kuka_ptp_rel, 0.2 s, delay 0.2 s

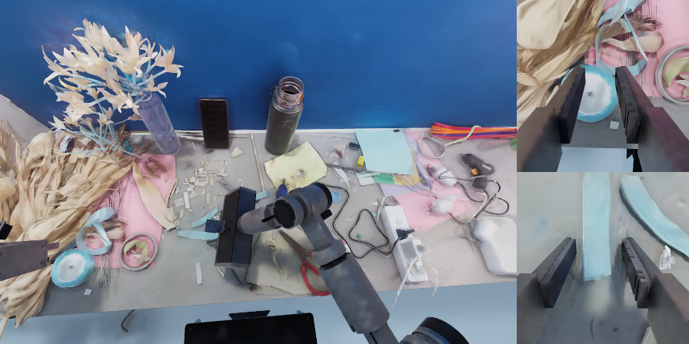R joints 140 -116 -99 -41 16 79 -59, 420 101 16, 7 49 -87, 99 -14 0, 33. L joints -109 -83 105 -133 -9 134 -23, 391 411 138, 29 1 -96, 2 -100 -1, 21. Camera 306 22 622, 43 -8 -90, -7 -100 6

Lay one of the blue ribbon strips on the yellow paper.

R: PTP_REL {A1 0.08, A2 0.05, A3 -0.05, A4 0.33, A5 0.16, A6 -0.29, A7 -0.09}
R: GRIP(31.6)
L: GRIP(20.0)
